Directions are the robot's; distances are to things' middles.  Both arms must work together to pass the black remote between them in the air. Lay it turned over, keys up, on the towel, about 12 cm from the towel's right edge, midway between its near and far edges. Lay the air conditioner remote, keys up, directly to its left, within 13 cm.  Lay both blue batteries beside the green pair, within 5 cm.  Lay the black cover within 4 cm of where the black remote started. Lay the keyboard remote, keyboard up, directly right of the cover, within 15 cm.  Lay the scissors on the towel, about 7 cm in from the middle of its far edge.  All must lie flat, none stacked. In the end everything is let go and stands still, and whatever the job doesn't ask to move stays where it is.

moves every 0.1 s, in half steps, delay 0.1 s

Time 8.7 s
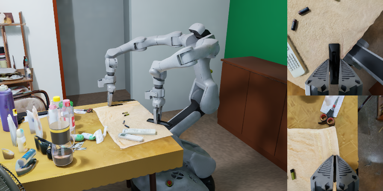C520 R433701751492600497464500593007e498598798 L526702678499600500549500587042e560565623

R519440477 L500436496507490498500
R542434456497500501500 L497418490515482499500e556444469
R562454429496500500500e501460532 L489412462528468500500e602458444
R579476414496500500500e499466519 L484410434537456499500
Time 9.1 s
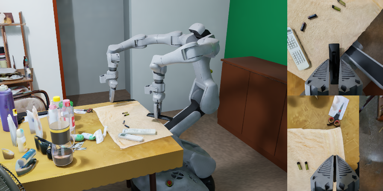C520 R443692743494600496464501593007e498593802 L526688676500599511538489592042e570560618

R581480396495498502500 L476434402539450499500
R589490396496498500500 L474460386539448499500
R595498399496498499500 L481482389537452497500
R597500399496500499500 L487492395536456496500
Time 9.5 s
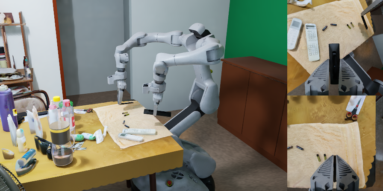C520 R461690722494600493463504593007e497589801 L519678657492593537507464593042e591561608

R592494395496500500500 L491496403534458495500
R591490393496498500500 L490496407534458495500
R593494393496498500500 L490496417529464496500
R594496394496498500500 L492498424527468495500
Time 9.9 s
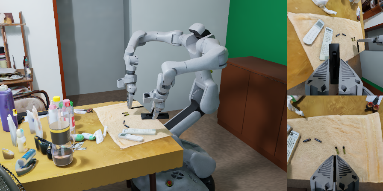C520 R480689702495599490463507593007e495586790 L516676639480582554482443580042e597566607

R596496395496498499500 L493498444523474496500
R598498395496498499500 L494500457516480497500
R596506397496498499500 L497500473510488497500e480492503
R597512397496498499500 L499500480507492498500e479488505
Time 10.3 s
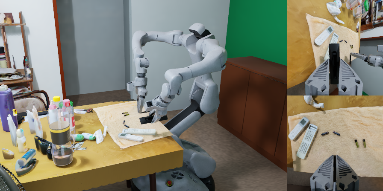C520 R499689681496599488462510592007e496586775 L516678630475576561469434569042e595568607

R578534420 L482484485
R557550442496498499500 L488490493
R531550469
R512544490
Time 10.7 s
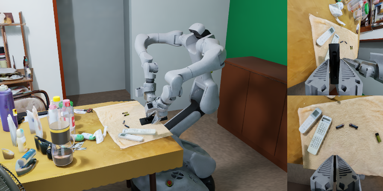C520 R510696670497599486461512591007e498590764 L514676629473575561470433568042e592566607

R501530496 Le490486503
R501522498 Le490482505
R499516497 L483482500
R499512497 L497494501
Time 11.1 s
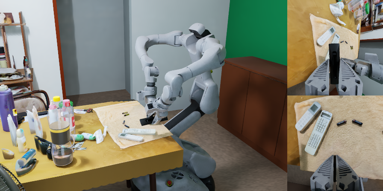C520 R511700669497599486461512591007e499593762 L513675628472575561470433568042e591565608

R499508497 L506504500
R499506497 L506504502
R496504499
R496504499
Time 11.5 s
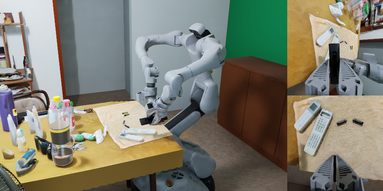C520 R511701669497599486461512591007e499593762 L514676629473575561469433568042e591565608

hold
hold
hold
hold
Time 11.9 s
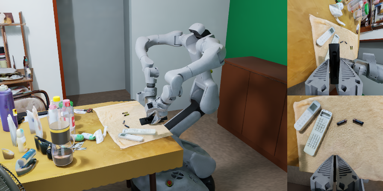C520 R511701669497599485462512591007e499594762 L514676628473575561469433568042e591564608

R500500500500500500540
R500498500500500500540
R500486500494500498538
R501476498491500497519
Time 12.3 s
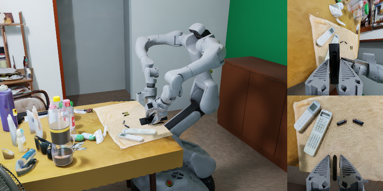C520 R511701670498599484462513591050e499594766 L514676628473575561469433568042e591564608

R498464499476500491510 Le490486505
R496458500464502487500 Le487484506
R492456516456502482500 L487488495
R494454523448502479500
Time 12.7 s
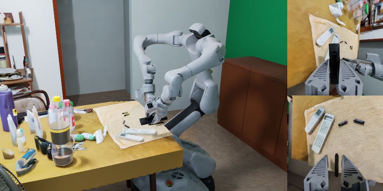C520 R511694668506592462464538585059e497594784 L513675629472574561470433568042e590563608

R496462539447502476500 L507508515508498501500
R499466544446502474500e556552666 L503506533517498506500
R500470547450502475500e568554638 L495504560529498513500e492524499
R502480552451502476500 L493508576536498518500e488538498
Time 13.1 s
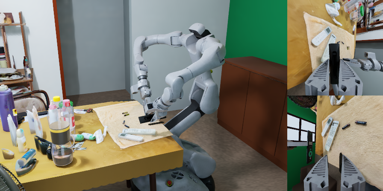C520 R510685674519568429473573563059e504600812 L513675635468565569473424559042e590567608

R499480544453502476500 L486506595543496522500
R497482544457502478500 L488508607551496523500
R498484540458502480500 L493512611554496522500
R501486539458502480500 L493516611552496521500
